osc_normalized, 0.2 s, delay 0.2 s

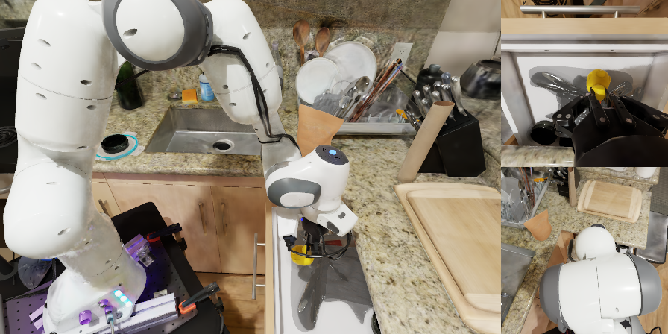R 474 -198 89, -1 0 -100, 62 79 -1, 24. Camera 83 -461 764, 45 63 -64, 82 -58 0

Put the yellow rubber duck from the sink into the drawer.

[-0.002, 0.000, -0.002, 0.000, 0.000, 0.000, -0.20]
